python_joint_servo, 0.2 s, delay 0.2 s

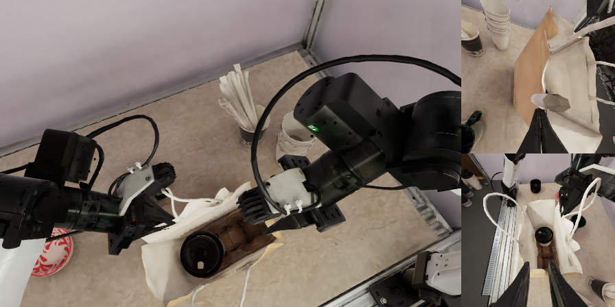R joints 40 94 114 -77 -33 -39, 220 -91 340, 0 71 -71, 100 -1 -1, 29. L joints -33 127 141 -91 50 44, 300 48 262, -31 -71 -63, -92 6 38, 2. Camera 153 -1 762, 39 -18 -90, -42 -91 0
right.servo_j([0.704, 1.644, 1.994, -1.344, -0.570, -0.678])
right.gripper.move(0.029)
left.servo_j([-0.584, 2.219, 2.453, -1.587, 0.865, 0.776])
left.gripper.move(0.002)

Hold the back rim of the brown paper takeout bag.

right.servo_j([0.704, 1.649, 1.994, -1.330, -0.561, -0.672])
right.gripper.move(0.028)
left.servo_j([-0.590, 2.235, 2.455, -1.634, 0.841, 0.773])
left.gripper.move(0.000)
